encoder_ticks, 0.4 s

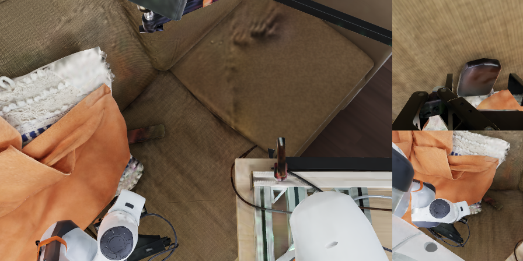R joints 20 82 -24 -98 144 179 -60, 204 427 180, 36 15 -92, -39 92 -1, 71. Camera -24 213 1424, 36 1 -93, 1 -100 0
2279,2982,1778,935,3683,4079,1371,71

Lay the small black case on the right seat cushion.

2267,3005,1783,966,3678,4088,1376,71
